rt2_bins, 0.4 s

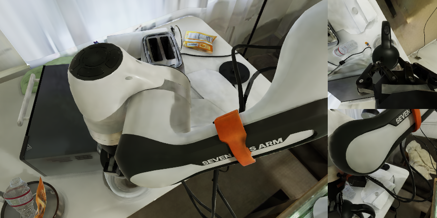R 452 488 232, 2 6 -100, -80 60 2, 55. Camera 236 495 768, 45 -29 -85, -52 -85 1

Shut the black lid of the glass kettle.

0 132 132 116 125 130 128 88
